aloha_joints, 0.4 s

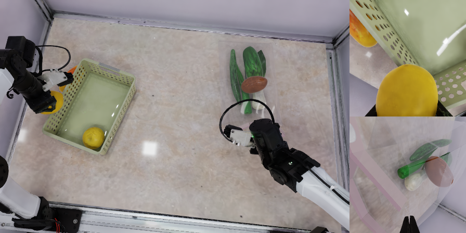R joints 39 84 52 -20 27 -62, 338 -227 119, 71 -1 -71, 71 2 71, 1. L joints 7 107 93 -77 1 54, 345 438 125, -1 -2 -100, -74 -67 2, 54. Camera 71 20 920, 32 2 -95, 10 -100 1
[0.116, 1.863, 1.626, -1.338, 0.016, 0.951, 0.57, 0.675, 1.470, 0.907, -0.341, 0.471, -1.078, 0.01]

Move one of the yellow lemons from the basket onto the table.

[0.162, 1.815, 1.416, -1.147, 0.013, 0.923, 0.53, 0.675, 1.471, 0.907, -0.341, 0.471, -1.078, 0.00]
